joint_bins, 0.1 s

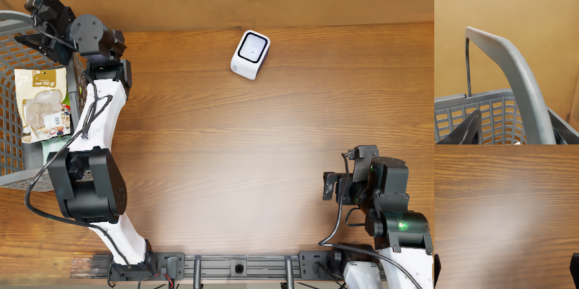R joints -4 41 35 -52 -3 -3, 206 -259 143, 56 0 -83, 1 -100 0, 99. L joints 3 113 90 46 -78 23, 466 438 387, 15 98 8, 99 -16 1, 43. Camera 33 34 904, 33 3 -95, -1 -100 -3

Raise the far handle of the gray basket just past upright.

128 128 128 128 128 128 247 128 128 128 130 128 129 108
